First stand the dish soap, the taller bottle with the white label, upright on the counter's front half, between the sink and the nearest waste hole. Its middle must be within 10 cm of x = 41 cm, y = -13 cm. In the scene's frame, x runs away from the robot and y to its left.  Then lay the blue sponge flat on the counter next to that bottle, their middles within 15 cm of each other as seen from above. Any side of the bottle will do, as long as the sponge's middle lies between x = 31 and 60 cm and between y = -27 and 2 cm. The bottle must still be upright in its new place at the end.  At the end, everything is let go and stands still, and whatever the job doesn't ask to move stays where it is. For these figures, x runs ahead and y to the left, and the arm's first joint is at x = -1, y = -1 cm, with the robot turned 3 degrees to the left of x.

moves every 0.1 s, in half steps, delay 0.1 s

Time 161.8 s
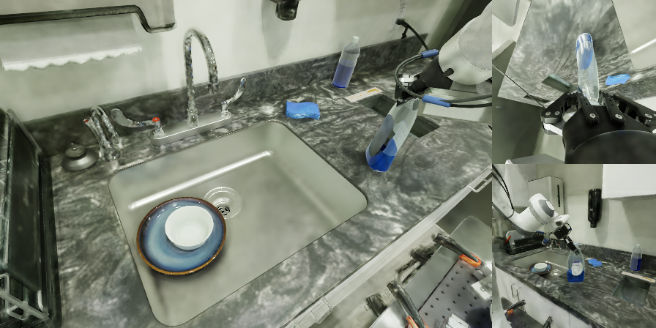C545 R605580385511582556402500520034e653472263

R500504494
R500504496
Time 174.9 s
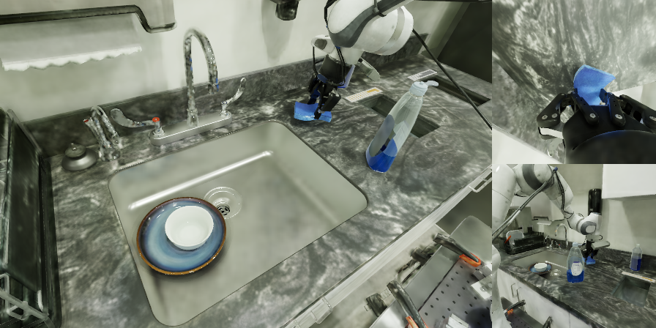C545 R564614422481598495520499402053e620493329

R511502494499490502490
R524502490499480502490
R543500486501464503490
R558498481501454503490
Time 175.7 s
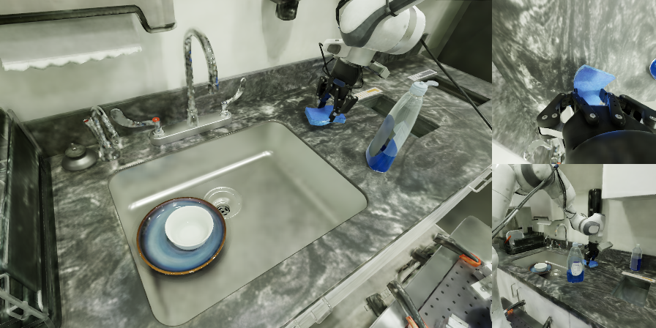C545 R573616420484598490543498410053e623492330

R573492461500440504490
R575494460500440506490
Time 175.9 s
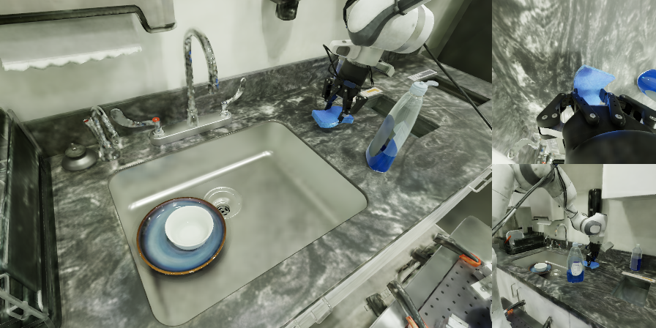C545 R580615418486598487558498419053e626491329

R553494468500456506490
R547502470500464506490
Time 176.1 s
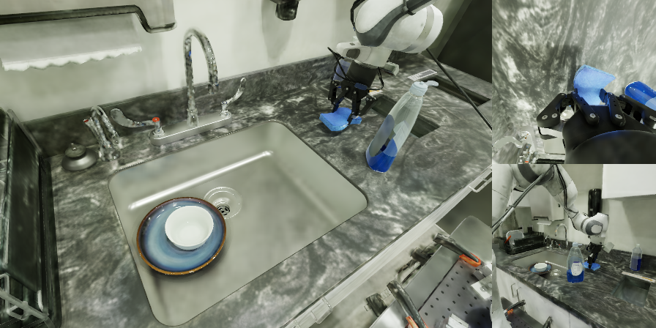C545 R586615416487598485568498427053e628489328

R540510473502466505490
R540514473500468504490
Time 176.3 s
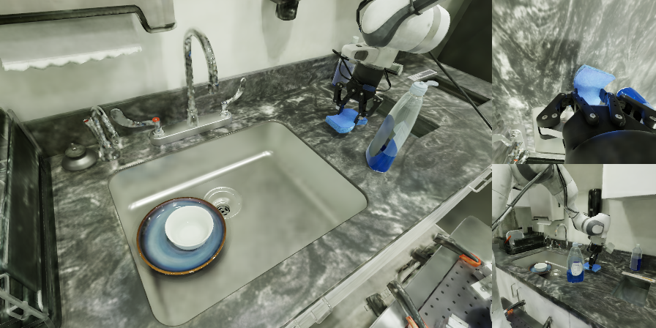C545 R590616414488598484574498432052e629489328

R533514479502472505490
R521514485502480505490
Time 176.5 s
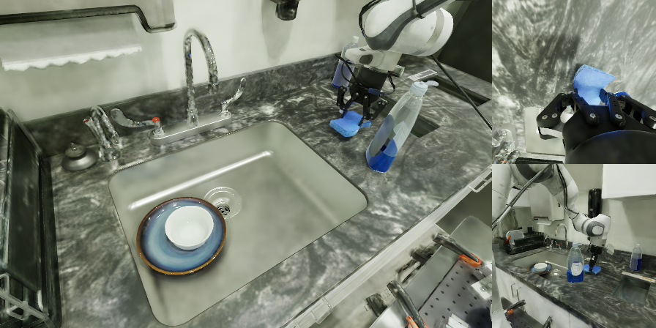C545 R593618413490598482578497437052e630488328

R511516489502486505490
R505516493504488506490
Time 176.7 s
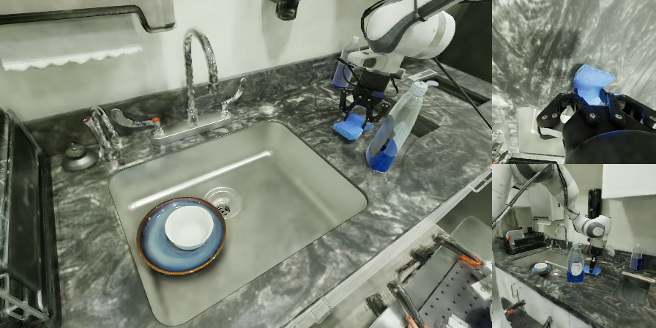C545 R595619412490598482580497440052e631488328

R501518498504490506490
R499520502504492506490
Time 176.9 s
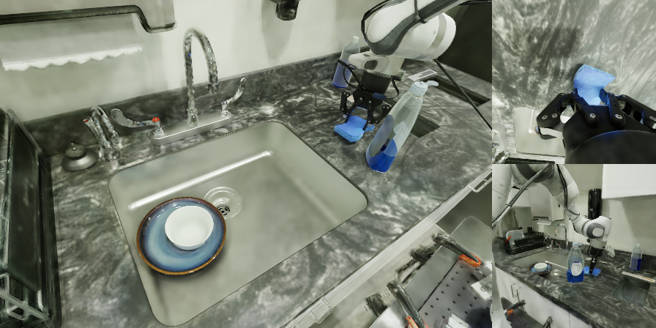C545 R596620410490598481581496442052e631488328

R500522504504492506490
R500526506506492507490
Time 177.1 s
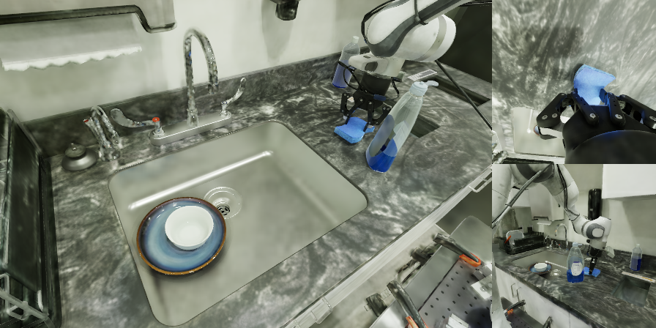C545 R596620410491598480582496442052e631488328

R499522508506494507490
R497518507504494506490
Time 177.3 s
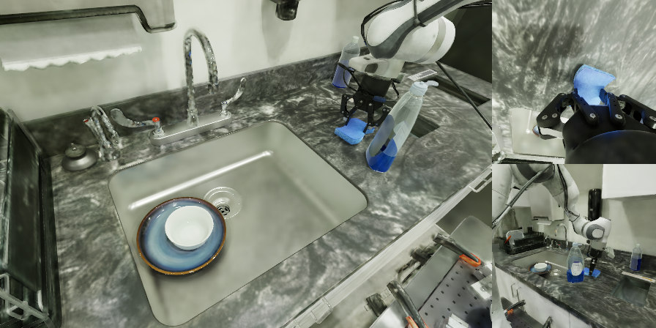C545 R596622410491598481582497443052e631489329

R495512507504494506490
R494508508504494506490
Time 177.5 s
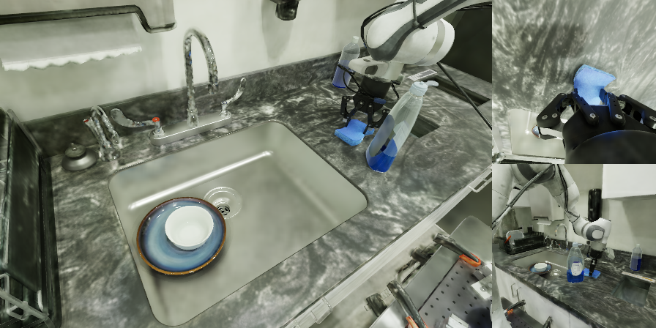C545 R597622410491598481582497443052e631489329

R494508508504496506490
R494508508504496506490
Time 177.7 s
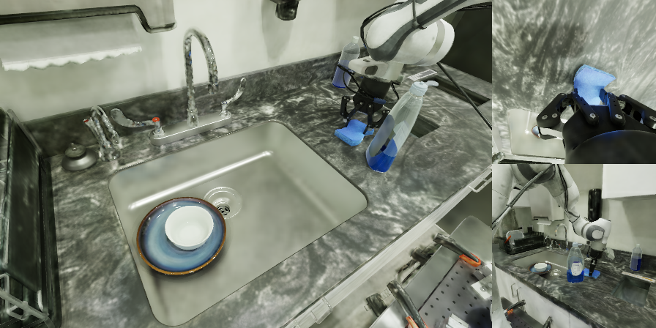C545 R596622410491598481582497443052e631489329

R497508507505496504490
R496506505
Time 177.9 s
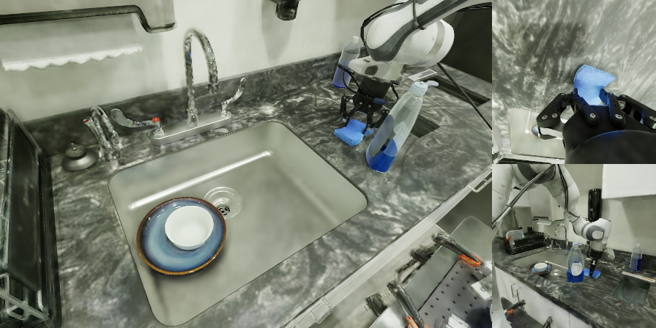C545 R596623410490598481583498444052e631489329

R497504501
hold
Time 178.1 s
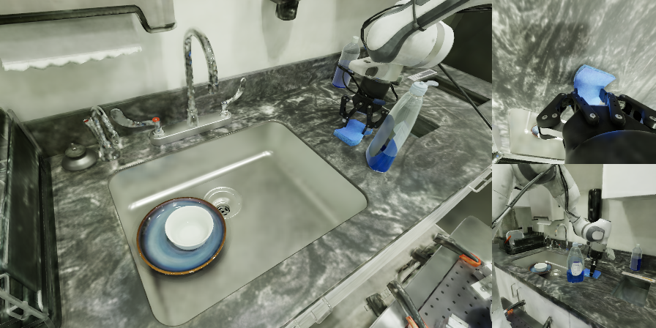C545 R596623411489598482584499445052e632489330

R496500498499502502536
R498498499499502502536
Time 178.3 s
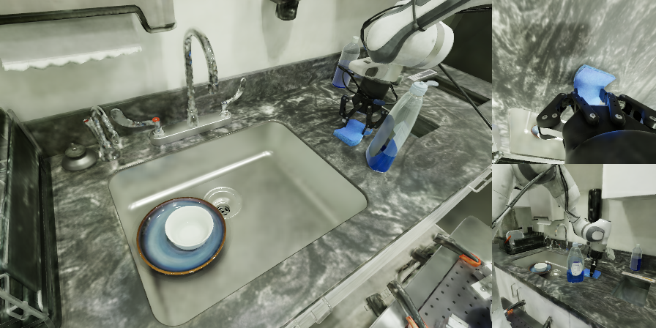C545 R596623411489598483584499445052e632489330

R498498499499502502536
R498498499499502502528
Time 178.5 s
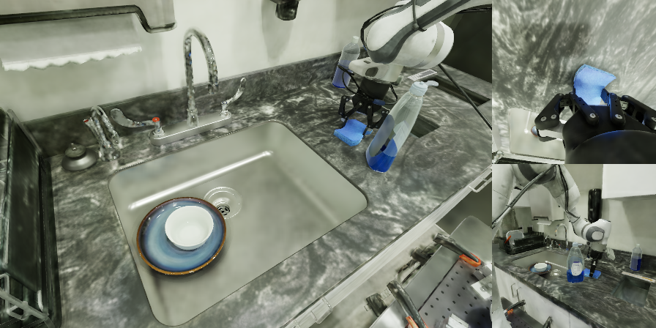C545 R596623411489598483584500445064e632489330

R499482502499500502519
R502464505500500500510
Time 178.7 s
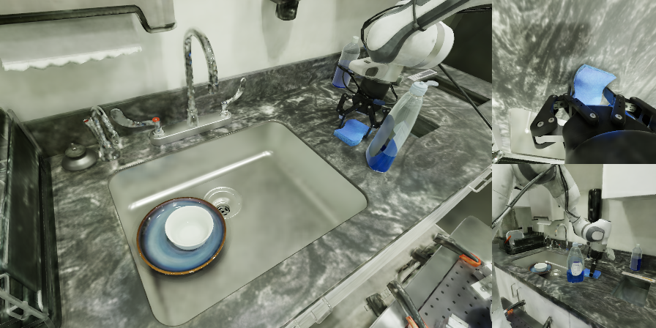C545 R596623411489598483583500445083e632489330

R507438509
R510412513
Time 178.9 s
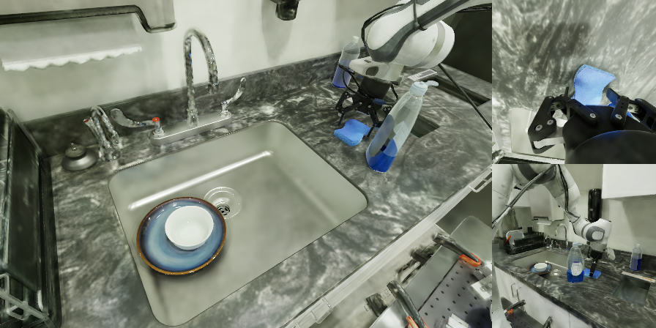C545 R596622411488598483583500445088e632489329

R512400512
R515396511
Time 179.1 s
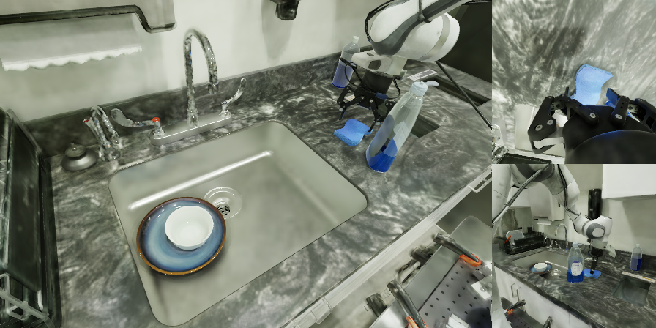C545 R596617413488598484583501445088e633487328

R515424506
R514454502
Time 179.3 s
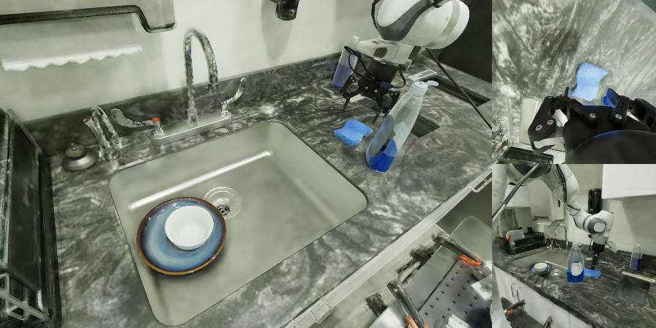C545 R596610414486598484583503445088e634485325

R513478499496500494500
R512490497496500494500
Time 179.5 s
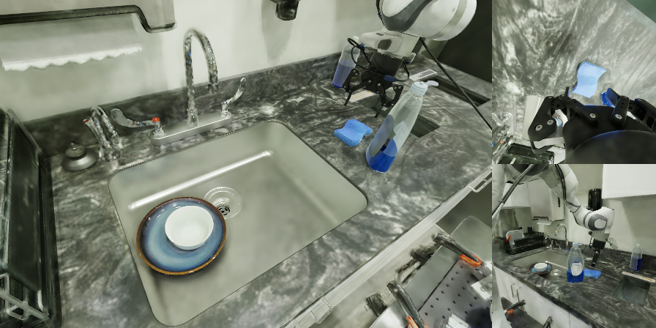C545 R596607414486598484583503445088e635484324

R512492498496500494500
R511492500496500494500
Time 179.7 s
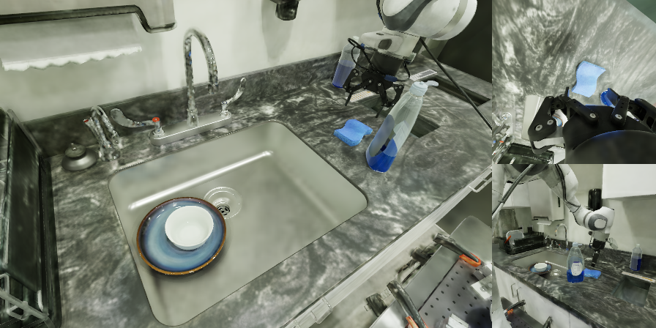C545 R597607414486598483583502445088e635484324

R507492503
R503494503
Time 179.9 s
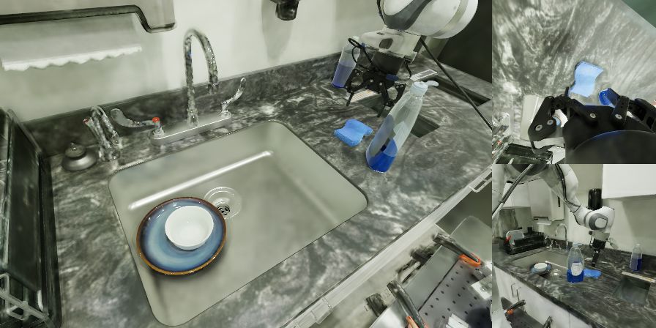C545 R598607413488598482584501445088e635484324

hold
hold
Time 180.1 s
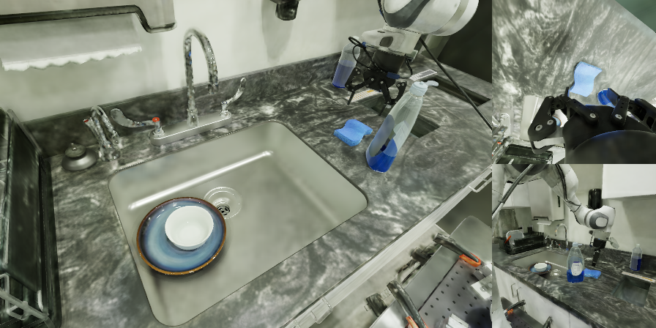C545 R598606414488598482584500445088e635484324

R497504501
R497504501
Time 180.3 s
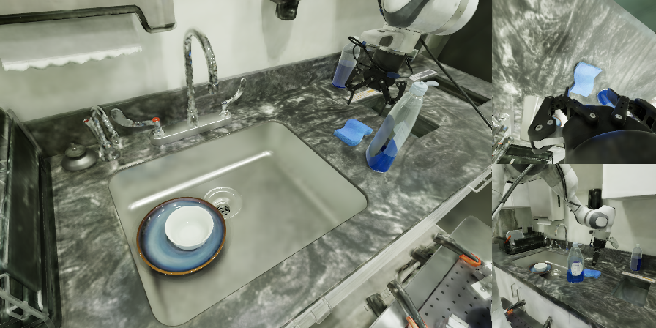C545 R598606414488598482583500445088e635484324

R497504501
R499504502
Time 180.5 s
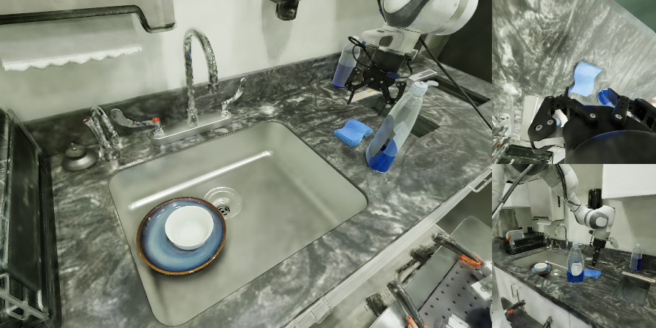C545 R598606414489598482583500445088e635484324

hold
hold
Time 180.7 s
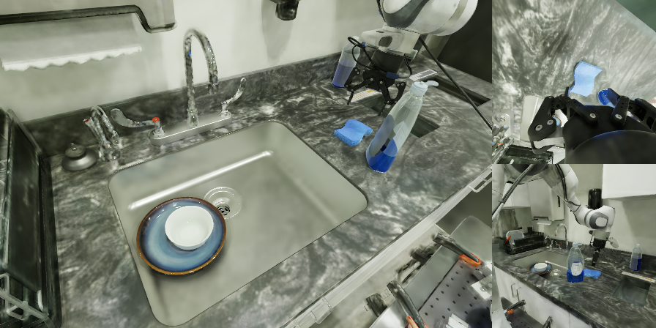C545 R598606414489598482583499445088e635484324

hold
hold
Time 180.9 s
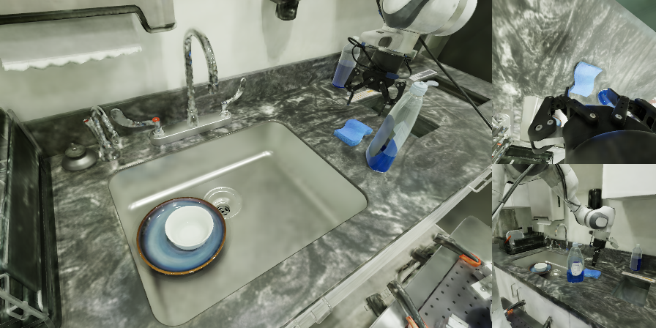C545 R598606414489598482583499445088e635485324

hold
hold
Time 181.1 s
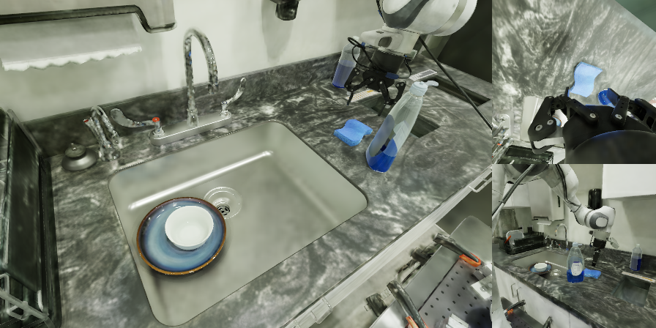C545 R598606414489598482583499445088e635485324

hold
hold
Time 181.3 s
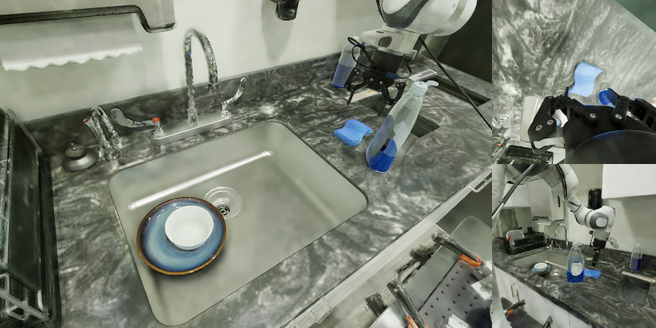C545 R598606414489598482583499445088e635485324

hold
hold
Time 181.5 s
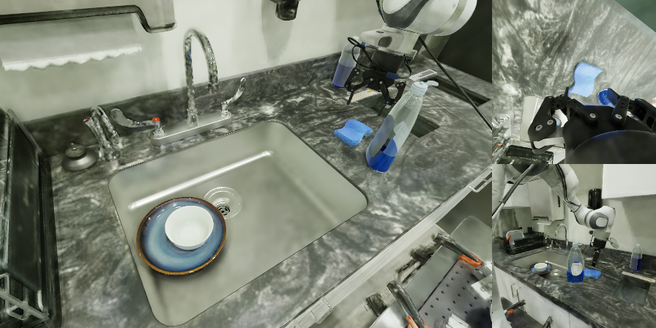C545 R598606414489598482583499445088e635485324

hold
hold
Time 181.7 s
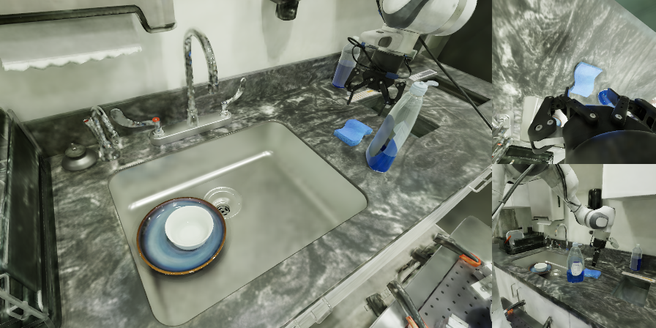C545 R598606414489598482583499445088e635485324

hold
hold
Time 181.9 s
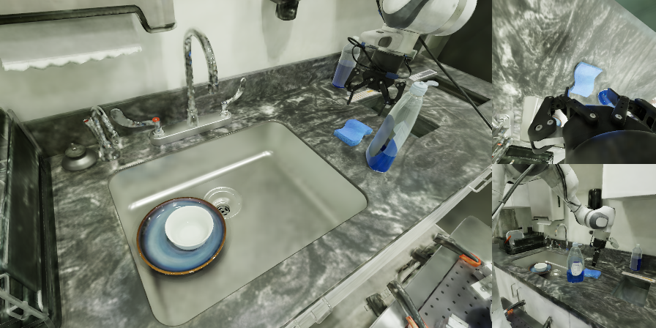C545 R598606414489598482583499445088e635485324

done
